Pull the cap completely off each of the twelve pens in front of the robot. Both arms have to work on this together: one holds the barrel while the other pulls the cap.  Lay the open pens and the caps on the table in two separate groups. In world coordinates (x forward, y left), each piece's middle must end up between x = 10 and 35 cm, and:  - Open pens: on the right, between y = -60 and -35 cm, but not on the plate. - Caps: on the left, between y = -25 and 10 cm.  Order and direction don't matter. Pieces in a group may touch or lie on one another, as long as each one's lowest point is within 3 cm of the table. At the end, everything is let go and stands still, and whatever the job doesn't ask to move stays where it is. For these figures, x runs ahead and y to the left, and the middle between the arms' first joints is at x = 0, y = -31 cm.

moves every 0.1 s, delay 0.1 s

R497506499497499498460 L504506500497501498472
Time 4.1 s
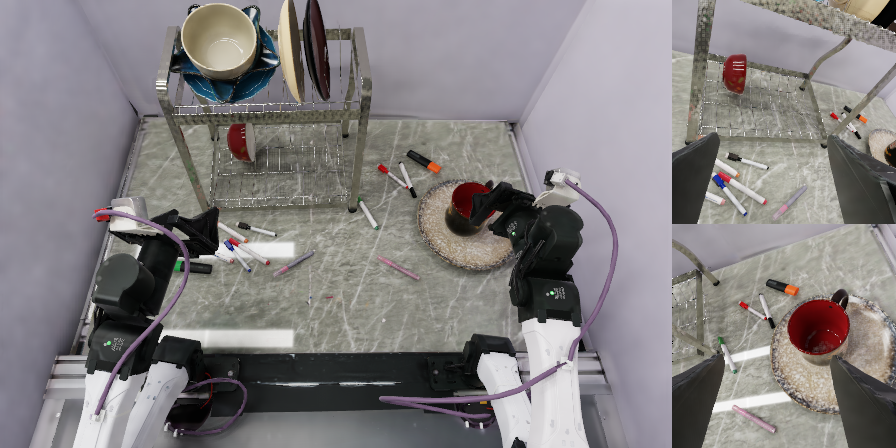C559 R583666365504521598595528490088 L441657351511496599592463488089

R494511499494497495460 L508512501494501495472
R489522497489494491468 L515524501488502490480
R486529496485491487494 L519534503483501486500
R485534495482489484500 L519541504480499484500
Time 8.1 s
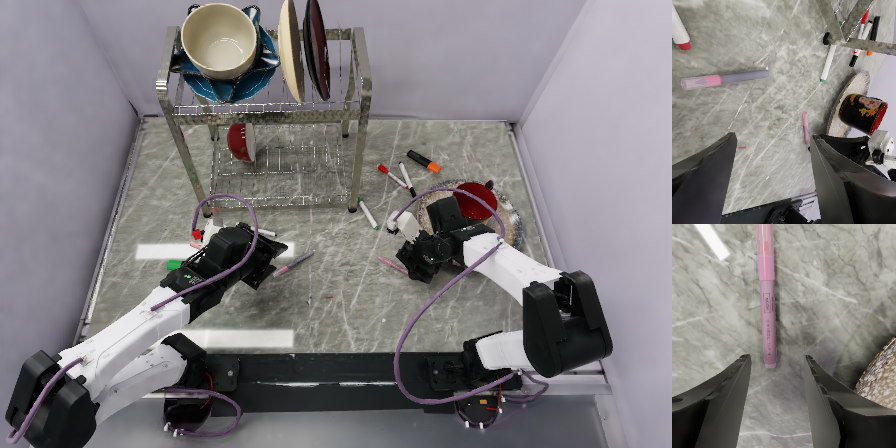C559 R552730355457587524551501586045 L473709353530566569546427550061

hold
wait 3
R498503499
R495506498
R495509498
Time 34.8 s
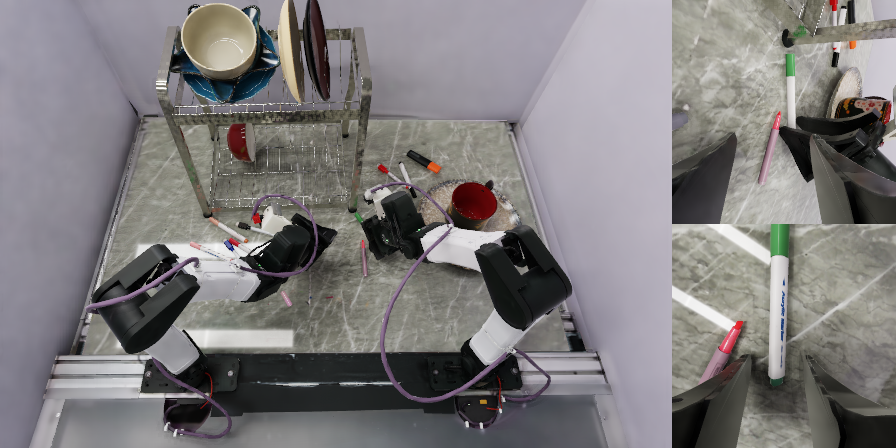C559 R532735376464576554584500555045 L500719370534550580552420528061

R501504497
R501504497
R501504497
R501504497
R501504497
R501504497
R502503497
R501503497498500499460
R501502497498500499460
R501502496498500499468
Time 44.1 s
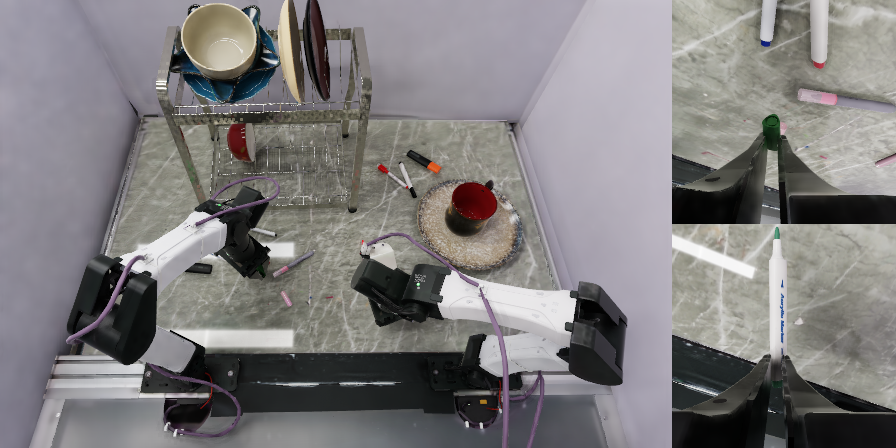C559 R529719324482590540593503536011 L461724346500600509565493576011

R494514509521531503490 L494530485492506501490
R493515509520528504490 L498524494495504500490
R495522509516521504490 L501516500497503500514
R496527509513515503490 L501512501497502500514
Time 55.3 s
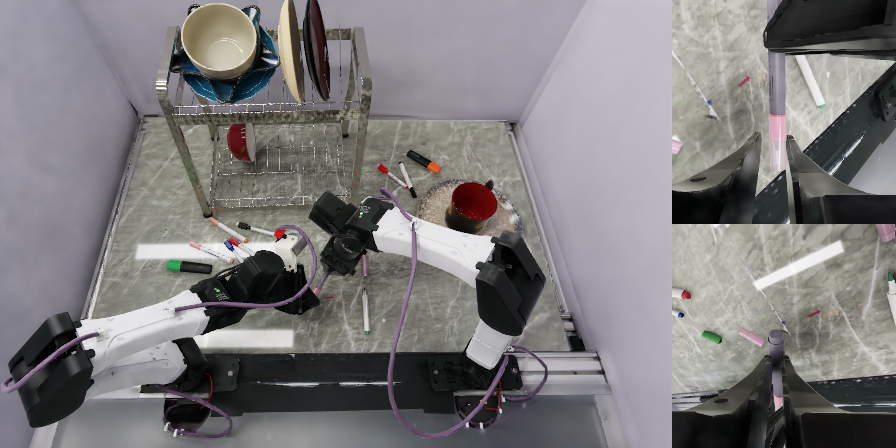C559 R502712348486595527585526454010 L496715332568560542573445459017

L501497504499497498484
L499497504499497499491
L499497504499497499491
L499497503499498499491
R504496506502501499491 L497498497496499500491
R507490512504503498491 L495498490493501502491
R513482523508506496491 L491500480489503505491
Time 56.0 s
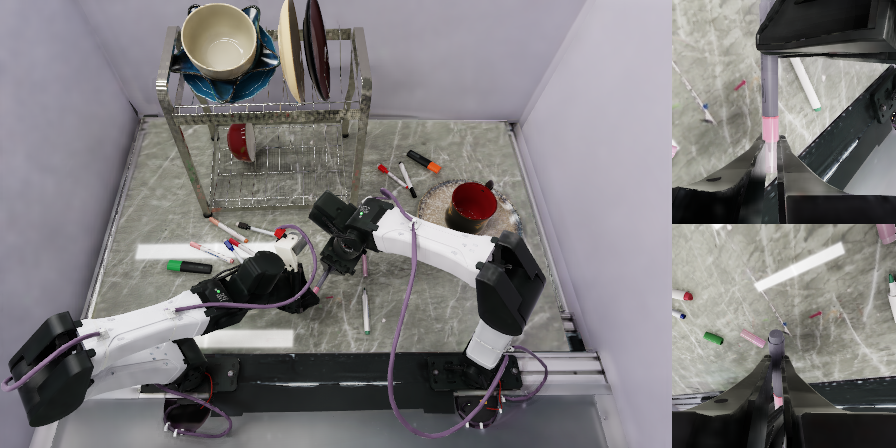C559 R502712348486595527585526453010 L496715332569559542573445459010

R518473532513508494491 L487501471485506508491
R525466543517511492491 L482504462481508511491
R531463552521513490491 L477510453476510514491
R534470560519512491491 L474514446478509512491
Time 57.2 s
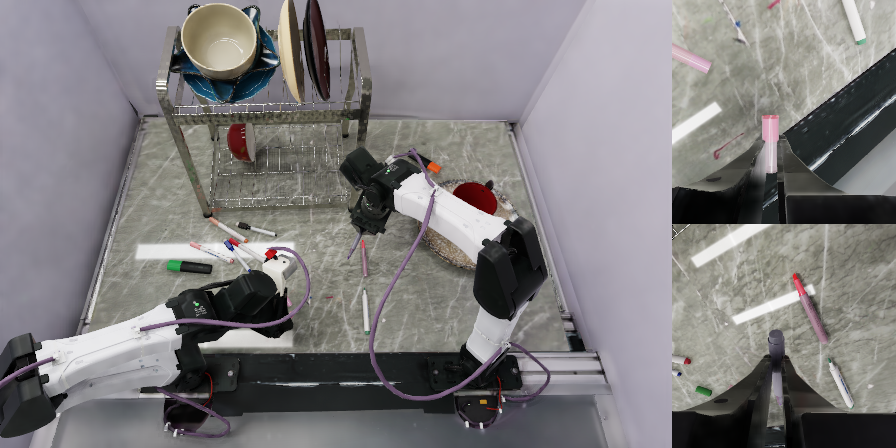C559 R522708372500593536591515461010 L482718320554575538582465454010

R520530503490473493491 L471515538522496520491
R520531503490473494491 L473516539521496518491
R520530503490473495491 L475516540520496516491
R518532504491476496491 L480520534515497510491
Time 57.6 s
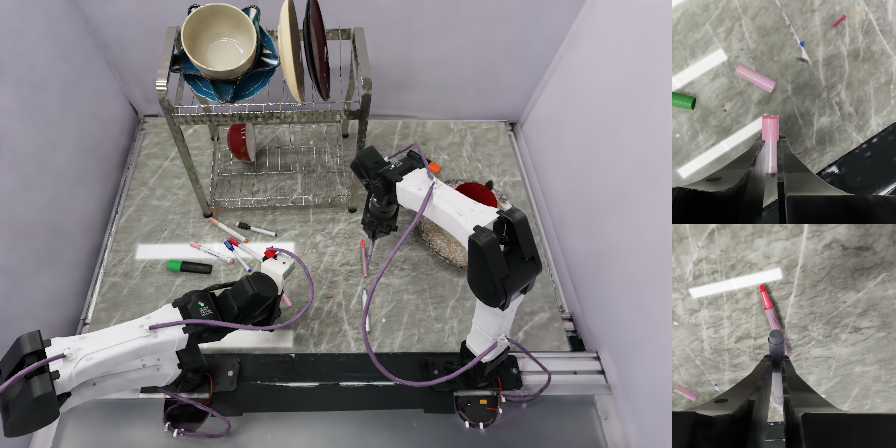C559 R530718372500597524599504484010 L473725330537575554587492451010

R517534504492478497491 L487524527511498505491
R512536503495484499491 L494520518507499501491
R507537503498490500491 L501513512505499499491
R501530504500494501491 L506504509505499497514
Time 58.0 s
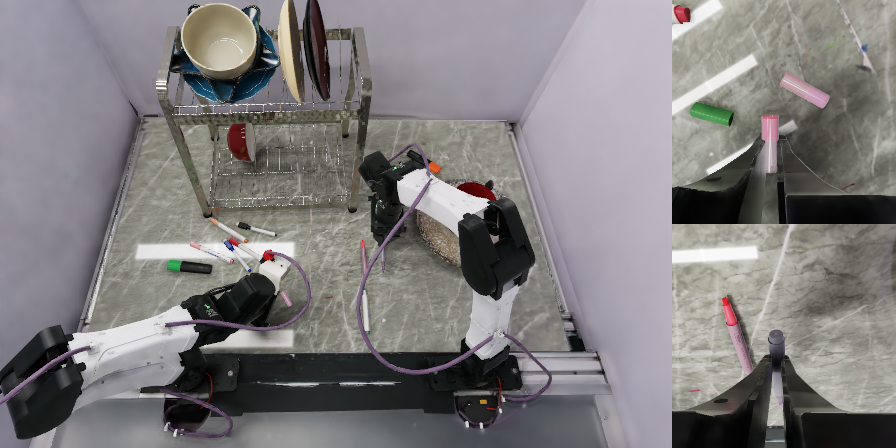C559 R535727372501599516600500499010 L468733334532574559588501452010

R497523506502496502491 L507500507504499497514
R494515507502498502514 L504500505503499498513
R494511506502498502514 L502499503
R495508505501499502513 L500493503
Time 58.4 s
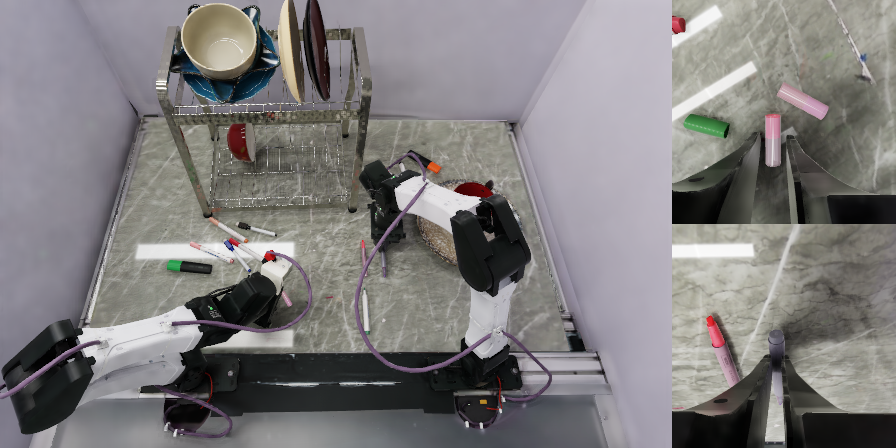C559 R535733372500599516600500502022 L470734335534572561588500452023

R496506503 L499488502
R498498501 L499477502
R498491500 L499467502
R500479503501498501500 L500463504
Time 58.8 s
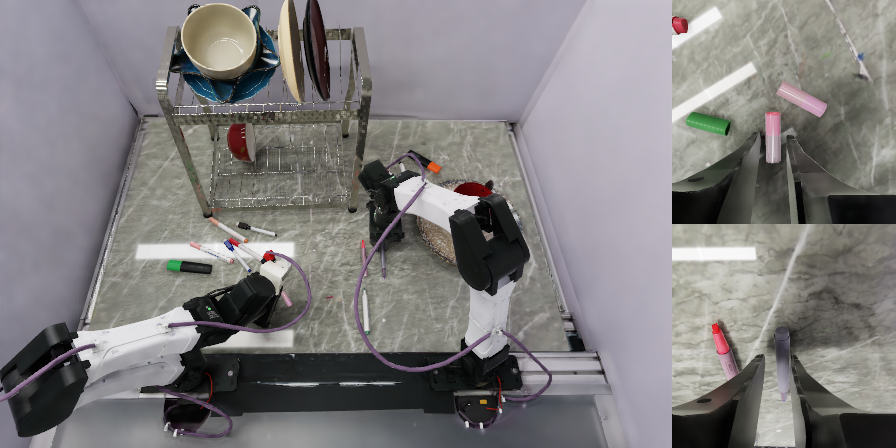C559 R534734373499599517600500502023 L470731335534571561587500451023

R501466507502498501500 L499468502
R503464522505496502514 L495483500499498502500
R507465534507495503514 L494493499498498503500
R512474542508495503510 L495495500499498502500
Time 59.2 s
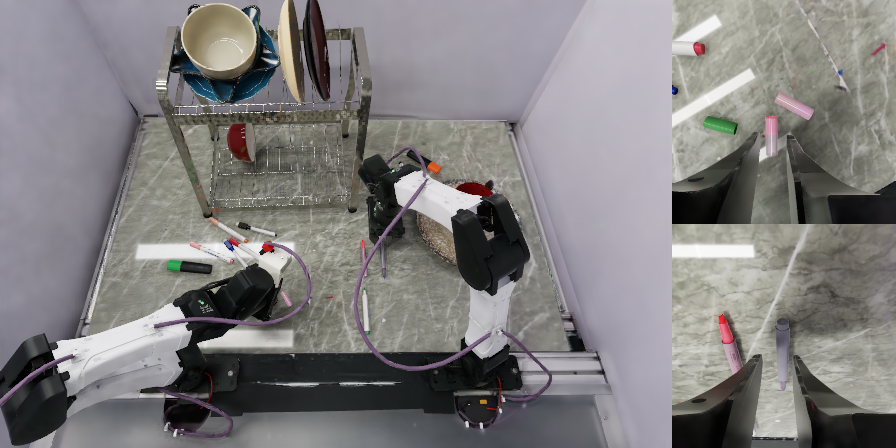C559 R535728376498598519600501504036 L470724336535571562587500451023

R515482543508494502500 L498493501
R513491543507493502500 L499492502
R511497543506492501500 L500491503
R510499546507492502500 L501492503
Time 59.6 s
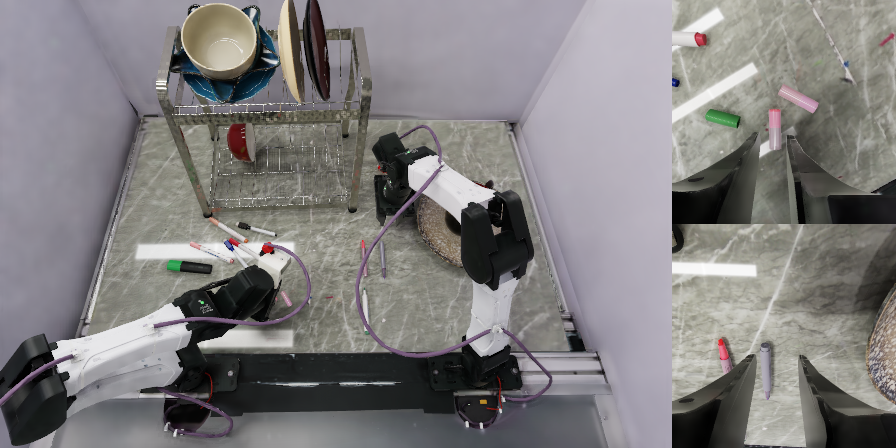C559 R540724388497597524600502507036 L470724335533572561588501452023

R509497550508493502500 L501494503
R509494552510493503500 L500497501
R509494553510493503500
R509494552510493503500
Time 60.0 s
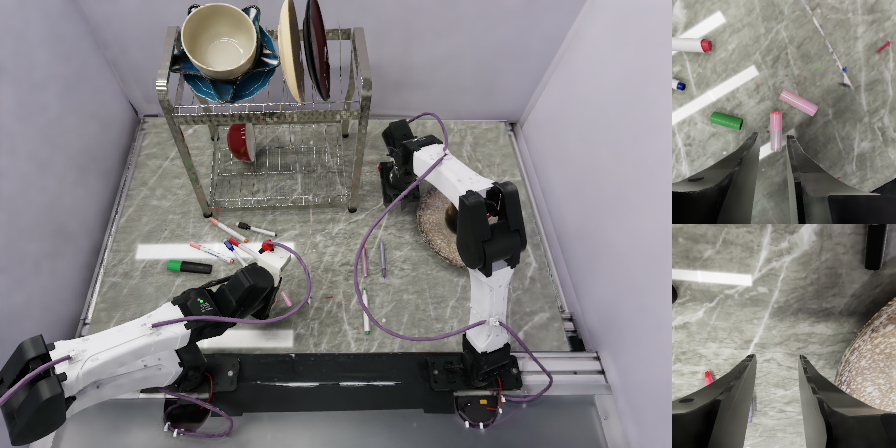C559 R544725401495595529599502512036 L470723336533571562588501452023

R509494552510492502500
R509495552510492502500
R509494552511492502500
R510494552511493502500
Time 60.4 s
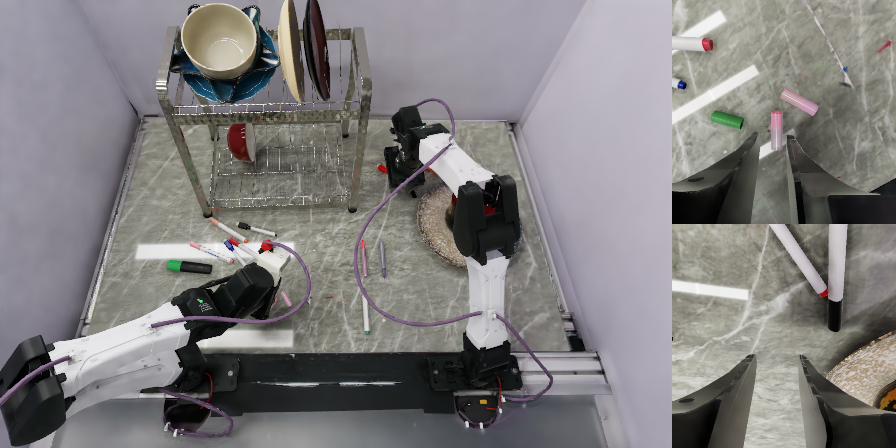C559 R548725414492593535599502517036 L470723336533571562588501453023

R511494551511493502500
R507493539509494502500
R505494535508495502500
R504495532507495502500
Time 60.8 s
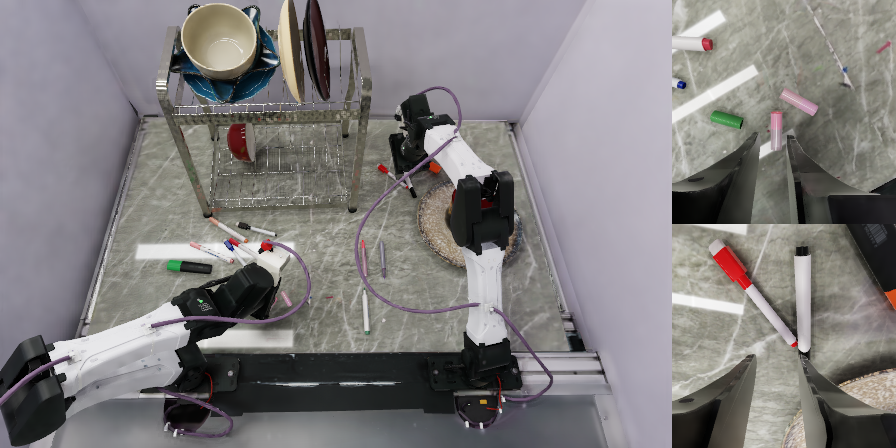C559 R551725425491591540598501520036 L470723336533571562588501453023

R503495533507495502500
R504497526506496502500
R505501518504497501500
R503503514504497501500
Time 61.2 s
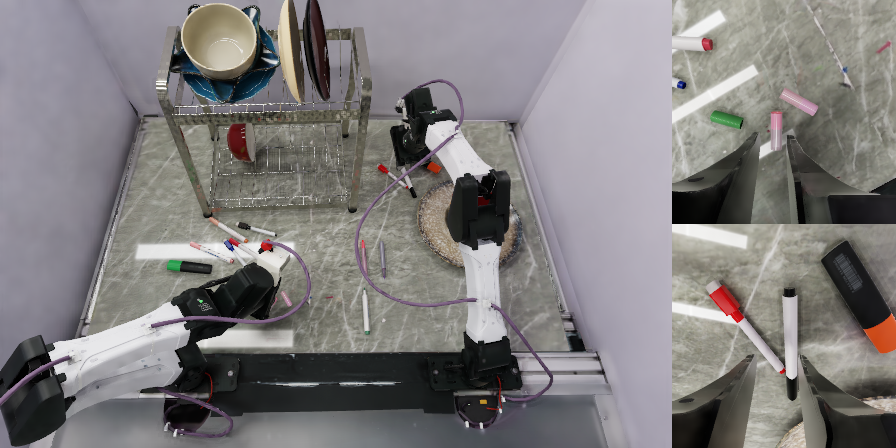C559 R553726431489589544597501523036 L470723336533571562588501453023

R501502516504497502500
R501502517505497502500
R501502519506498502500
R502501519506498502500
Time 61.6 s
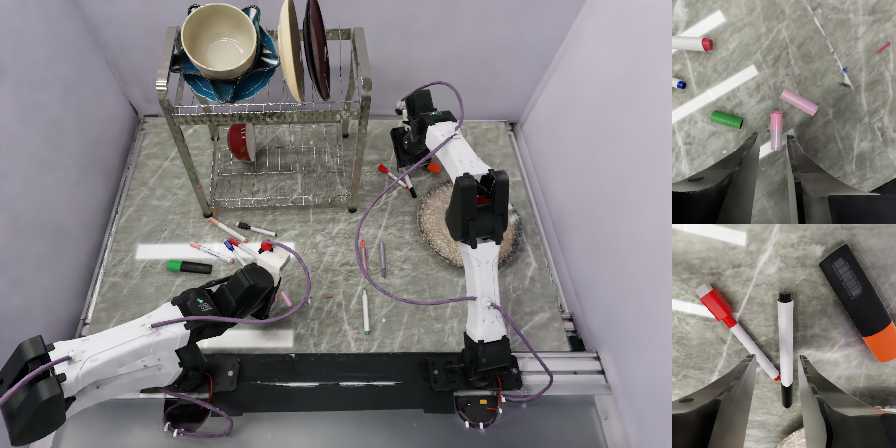C559 R553728432488589543597501525036 L470723336533571562588501453023

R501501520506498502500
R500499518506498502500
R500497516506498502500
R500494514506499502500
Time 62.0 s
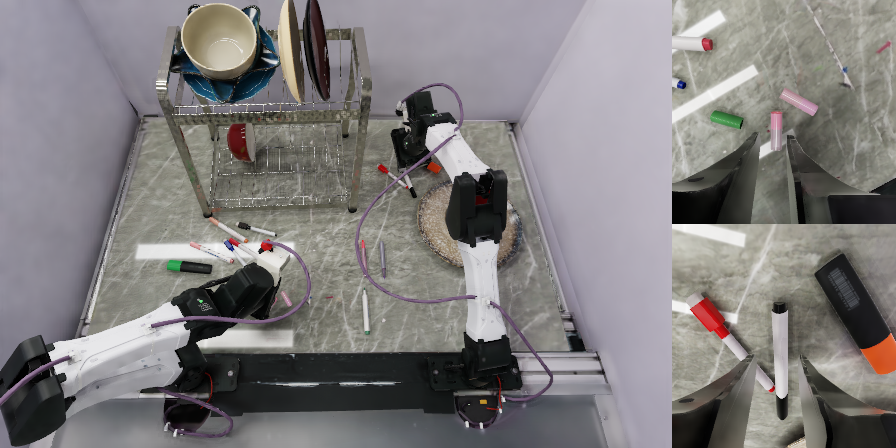C559 R554730434488589544597501525036 L470723336533571562588501453023

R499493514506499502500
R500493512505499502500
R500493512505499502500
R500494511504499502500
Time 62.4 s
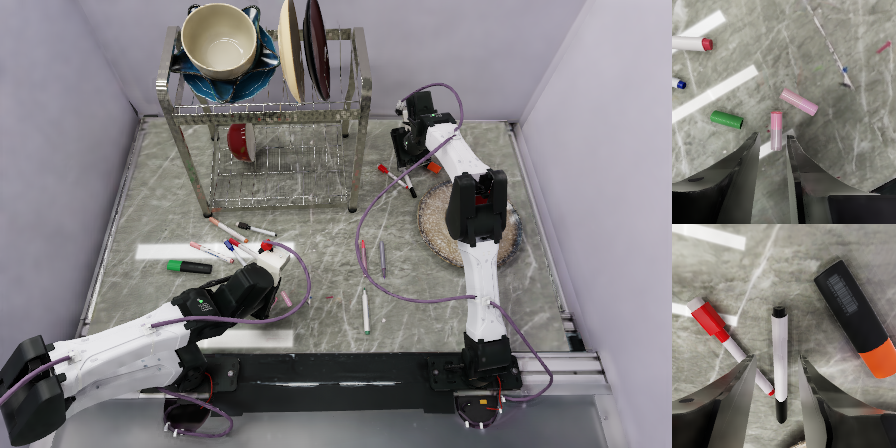C559 R554730435487588545597501526036 L470723336533571562588501453023

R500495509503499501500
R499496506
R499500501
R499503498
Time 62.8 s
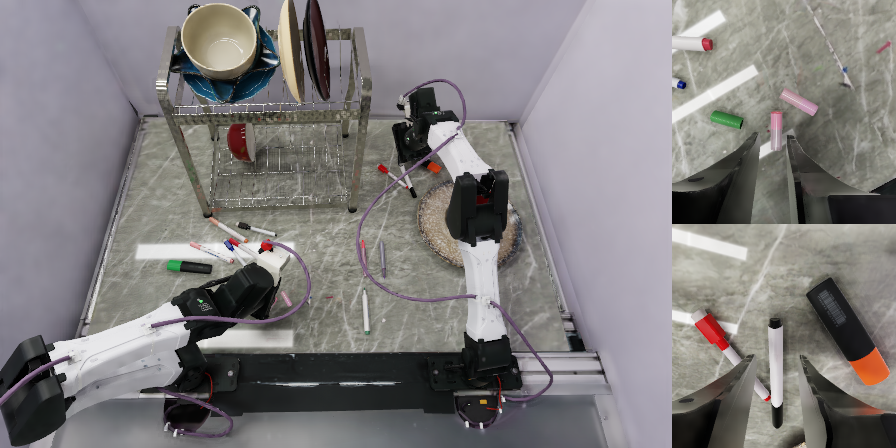C559 R554728438486586548596501526036 L470723336533571562588501453023

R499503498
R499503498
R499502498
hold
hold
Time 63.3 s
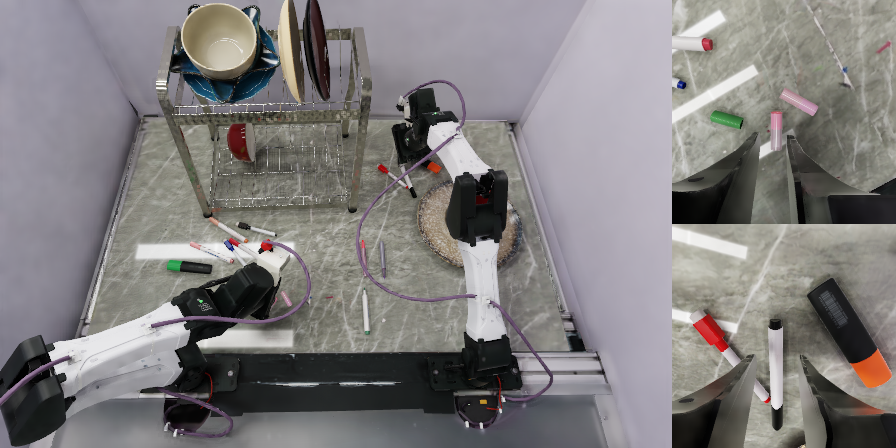C559 R554729438486587548596501526036 L470723336533571562588501453023

hold
R499503499500501500509
R498508499500501500509
R499511499500501500506
R500514498
